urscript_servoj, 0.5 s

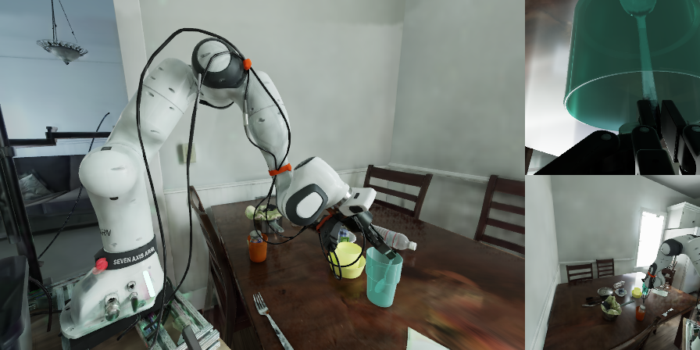R joints -19 36 -22 -128 2 203 20, 497 -477 142, 39 -56 -73, 81 59 -2, 12. Camera -115 -600 485, 70 69 -21, 70 -72 -3
servoj([-0.3393, 0.6354, -0.3906, -2.2290, 0.0379, 3.5455, 0.3444])
rq_move(219)

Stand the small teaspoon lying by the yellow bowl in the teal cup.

servoj([-0.3183, 0.6651, -0.3982, -2.2487, 0.0696, 3.6168, 0.3543])
rq_move(184)
